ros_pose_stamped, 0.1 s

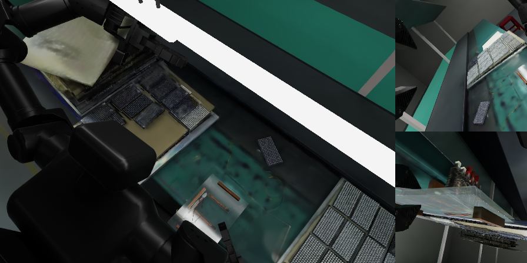R 187 -251 40, 58 77 -27, 2 32 95, 24. L 446 128 433, 22 -93 -30, 65 37 -67, 59. Camera 16 -266 1030, 38 30 -87, 62 -79 0
right_pose: {position: {x: 0.1866, y: -0.2510, z: 0.0395}, orientation: {x: 0.185, y: 0.777, z: 0.553, w: 0.238}}
right_gripper: {position: 0.0238}
left_pose: {position: {x: 0.4464, y: 0.1285, z: 0.4328}, orientation: {x: 0.225, y: 0.775, z: -0.514, w: 0.289}}
left_gripper: {position: 0.0592}

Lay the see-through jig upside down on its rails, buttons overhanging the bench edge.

right_pose: {position: {x: 0.1853, y: -0.2528, z: 0.0357}, orientation: {x: 0.186, y: 0.781, z: 0.548, w: 0.237}}
right_gripper: {position: 0.0243}
left_pose: {position: {x: 0.4464, y: 0.1285, z: 0.4326}, orientation: {x: 0.225, y: 0.775, z: -0.514, w: 0.289}}
left_gripper: {position: 0.0599}
